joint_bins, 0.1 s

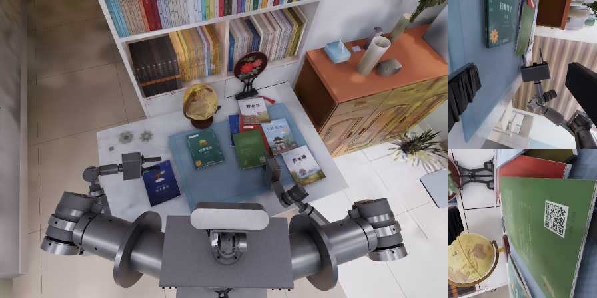R joints 103 -68 -123 -105 -25 56 138, 482 -222 66, 91 19 -36, -35 -7 -93, 95. L joints 78 86 -116 -114 -64 98 -40, 398 334 159, 30 -91 -28, 19 -23 95, 68. Camera -146 24 1358, 47 -1 -88, 1 -100 2

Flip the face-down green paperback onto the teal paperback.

128 128 128 127 128 129 128 207 128 128 128 128 128 128 128 182
